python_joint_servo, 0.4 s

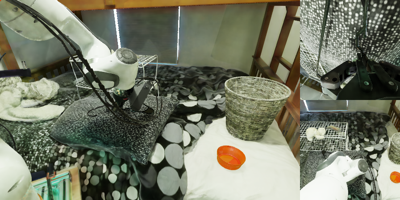R joints 34 -8 4 -148 56 147 -146, 355 345 201, -4 53 -84, -70 -62 -36, 9. Camera 230 -347 621, 33 81 -49, 92 -40 -4
arm.servo_j([0.585, -0.133, 0.067, -2.578, 0.979, 2.567, -2.552])
arm.gripper.move(0.009)

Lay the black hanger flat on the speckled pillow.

arm.servo_j([0.596, -0.112, 0.064, -2.608, 1.060, 2.637, -2.648])
arm.gripper.move(0.000)
